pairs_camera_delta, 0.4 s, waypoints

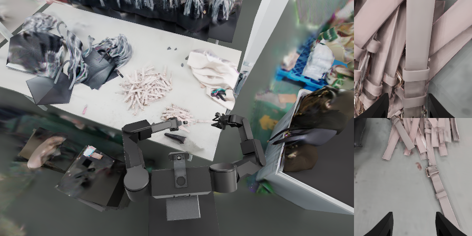R 268 34 1356, -72 10 69, 30 -85 44, 40. L -28 53 1465, -2 6 100, 14 99 -6, 37. Camera 1354, -2 -47 -88

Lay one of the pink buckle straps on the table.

R: position x=+0 y=+0 z=+0 grip=-1 | L: position x=+0 y=+1 z=+6 rotation rx=+0.1 ry=-0.3 rz=+0.4 grip=-1
